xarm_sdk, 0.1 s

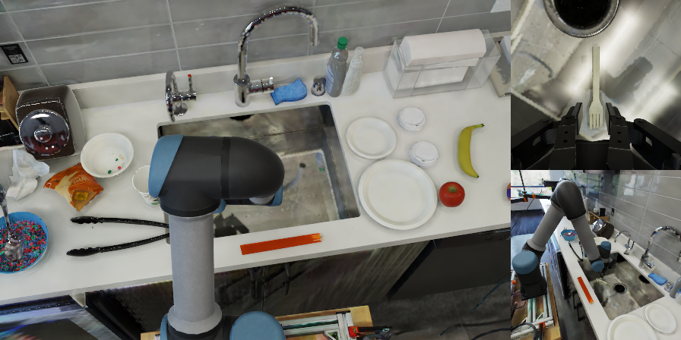R 501 59 82, 1 0 -100, -80 -60 -1, 28. Camera -210 31 1531, 48 -6 -88, -12 -99 0
arm.set_servo_cartesian([500.9, 59.1, 82.2, -179.6, -0.3, -53.0])
arm.set_gripper_position(281)

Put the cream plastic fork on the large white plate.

arm.set_servo_cartesian([497.5, 59.5, 65.3, -179.9, -0.1, -53.0])
arm.set_gripper_position(277)
